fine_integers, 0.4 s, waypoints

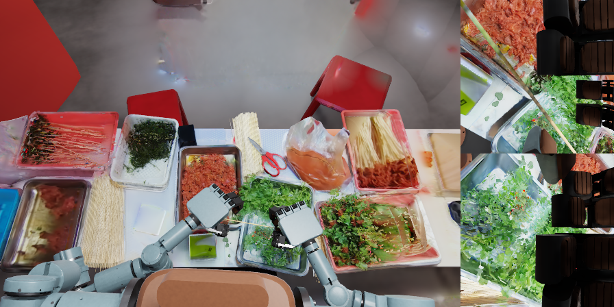R 300 -163 208, 0 18 -98, -100 -5 0, 0, tips -72 -84 97, -67 -95 101, -40 -88 81, -14 -82 62, 6 -92 53. L 319 -11 212, -7 -14 -99, 92 -40 -1, 38, tips -73 78 105, -76 125 112, -53 137 111, -12 82 60, 8 92 53. Camera 16 -19 1273, 45 1 -89, 5 -100 1
30021,-16302,20803,-21768,20726,1949,0,-7245,-8400,9680,-6749,-9547,10082,-3983,-8793,8142,-1412,-8165,6177,556,-9181,5303,31863,-1106,21171,25582,16775,-2026,3808,-7258,7753,10491,-7628,12523,11206,-5340,13670,11105,-1205,8208,6035,831,9178,5305

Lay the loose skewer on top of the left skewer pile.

30033,-16318,20792,-21737,20735,1949,0,-7217,-8385,9687,-6756,-9564,10096,-3986,-8807,8163,-1411,-8153,6152,555,-9173,5279,31859,-1213,20822,25566,16809,-1915,3956,-7243,7770,10472,-7606,12470,11190,-5337,13662,11103,-1207,8233,6094,832,9201,5370
